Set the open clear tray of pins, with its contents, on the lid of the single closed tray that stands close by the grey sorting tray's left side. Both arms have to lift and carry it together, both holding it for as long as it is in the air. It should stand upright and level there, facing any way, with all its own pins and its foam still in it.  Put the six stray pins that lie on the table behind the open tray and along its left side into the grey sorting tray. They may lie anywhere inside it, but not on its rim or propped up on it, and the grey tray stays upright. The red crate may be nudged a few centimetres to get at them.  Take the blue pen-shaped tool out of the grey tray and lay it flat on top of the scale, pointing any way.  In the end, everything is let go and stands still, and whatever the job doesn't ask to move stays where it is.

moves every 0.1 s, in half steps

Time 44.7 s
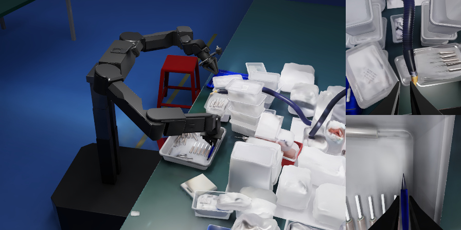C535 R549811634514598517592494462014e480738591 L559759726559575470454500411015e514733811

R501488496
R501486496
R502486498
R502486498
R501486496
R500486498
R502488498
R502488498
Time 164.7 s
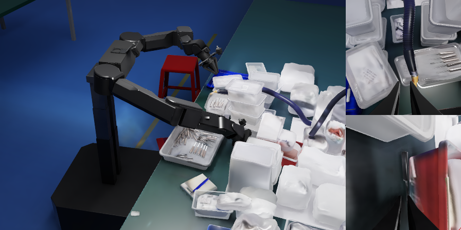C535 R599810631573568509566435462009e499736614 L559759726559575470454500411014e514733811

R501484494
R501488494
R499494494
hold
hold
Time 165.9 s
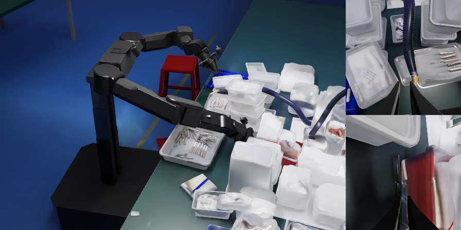C535 R601807631574566510564433463009e500735615 L559759726559575470454500411014e514733811

R506530511
R505532507
R507528507
R506526509
R505522507
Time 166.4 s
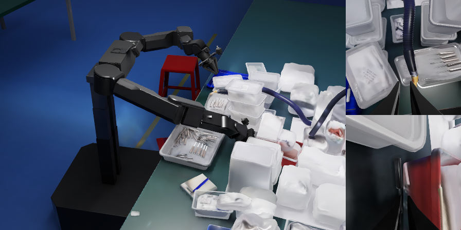C535 R603810632574566510564433462009e502737619 L559759726559575470454500411014e514733811

R503524506
R499524506
R498528509
R498530509
R498526509
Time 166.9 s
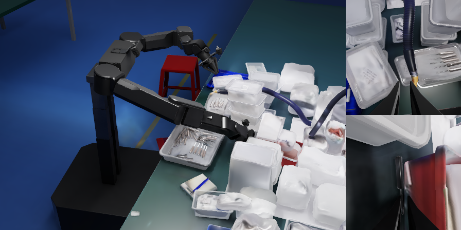C535 R603811631574567509565433462009e502738620 L559759726559575470454500411014e514733811

R498522509
R500518508
R500518508
R500518508
R498518511
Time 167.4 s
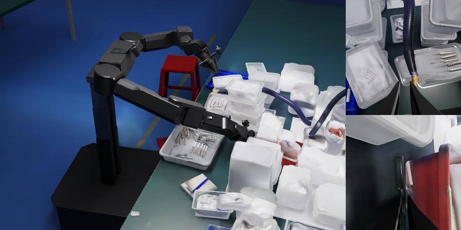C535 R603812631574567509564433462009e503739620 L559759726559575470454500411014e514733811

R498516509
R497514507
R497512505
R495512505
R495512505
R495512507
R495512505
R495512507
R495512505
R495512505
R495512505
R495512505
R495514505
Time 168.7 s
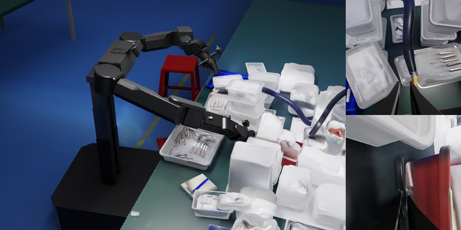C535 R604812632574566509564433462009e503739621 L559759726559575469454500411014e515733811

R495514505500498502491
R495514505500498502491
R496510503
R496510503
R496510503
R496510503
R496510501
R496508503
R496510503
R496508503
R496510503
R496510503
R496510503
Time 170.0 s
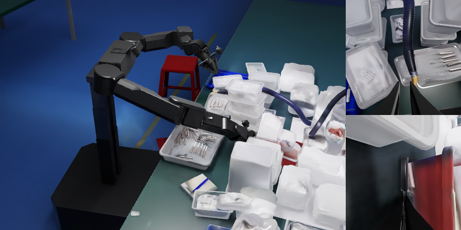C535 R604813632574566510564433463002e503739620 L559759725559575469454500411014e515733811

R496510501
R496508503
R494510501
R494508501
R494508503
R496508501
R496508499
R496508501
R486496501
R477482498
R462456495
R454434493
R454414495506496497498
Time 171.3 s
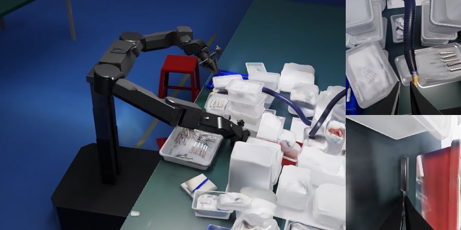C535 R595811631571570507567435464002e498735612 L559759726559575470454500411014e514733811

R461396497505496495498
R457390498505496493498
R449394500507498493498
R436424498507498495498
R432446497507496495498
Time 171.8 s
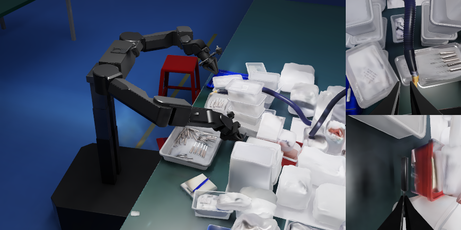C535 R581799629571570509568436464002e486726597 L559759726559575470454500411014e514733811

R430460497506494497498
R431458493505496495498
R435456490503498493498
R431460489503496495498
R429464491503496495498
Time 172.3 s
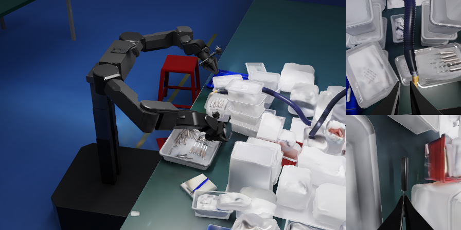C535 R565798628569571512570438464002e474724587 L559759726559575470454500411014e514733811

R428464487
R427468490504498497498
R456468494
R460474493
R449480489501498494498
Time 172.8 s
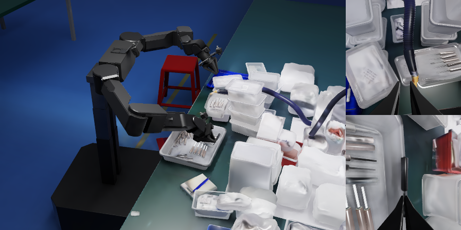C535 R549798626569571514571439465002e462724580 L559759726559575470454500411014e514733811

R436488486
R463506489
R490518500502498498498
R496528503
R504516499
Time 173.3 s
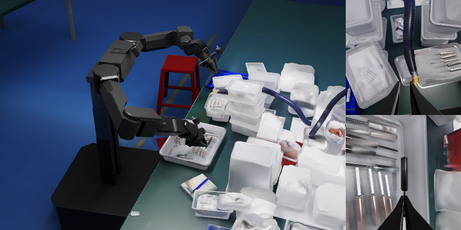C535 R541804625568572516572440466002e458727577 L559759726559575470454500411014e514733811

R510506498e500514498
R513502491e498514498
R515496493501502496498
R521486494500502492498
R521488494500502492498
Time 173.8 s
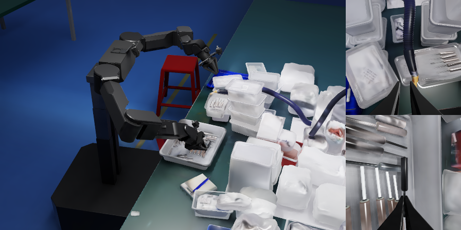C535 R540810625567572516572440466002e459730577 L559759726559575470454500411014e514733811

R515494495
R515492493
R513490493501502496518
R511488494499502496518
R511488494500502498514
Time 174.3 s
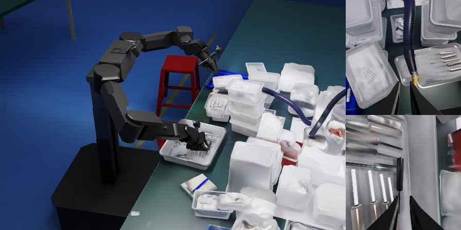C535 R542809625569570516570438465016e459731578 L559759726559575470454500411014e514733811

R504492497
R504492497
R504494497
R504494497
R504494497
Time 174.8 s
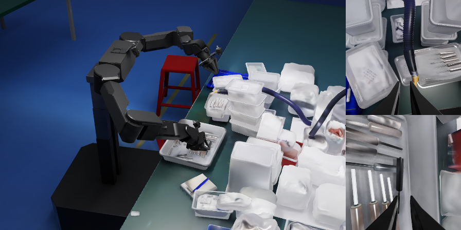C535 R542809625569570516571438466017e459731578 L559759726559575470454500411014e514733811

R504494497
R502496498
R502496498
R502496498
R502496498
R502496498
R502496498
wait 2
R486482503
R471468508
R461436508
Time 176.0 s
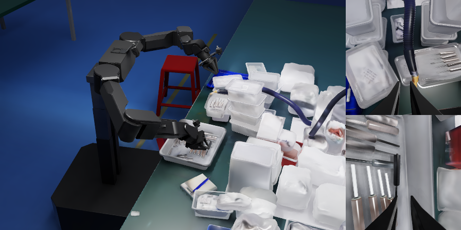C535 R540806624569572513571439465018e456729577 L559759726559575470454500411014e514733811

R454414513
R460396514503496493500
R463392517503496493500
R465406517503498495500
R472418514503496493500
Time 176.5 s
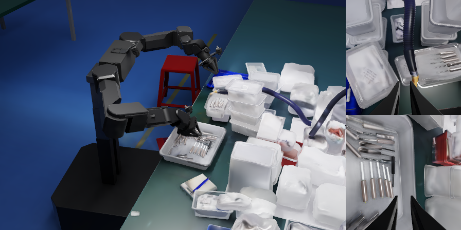C535 R531786625568572514571439465018e443721573 L559759726559575470454500411014e514733811

R482454512503496495500
R493476507
R496490509
R496490509
R496492509
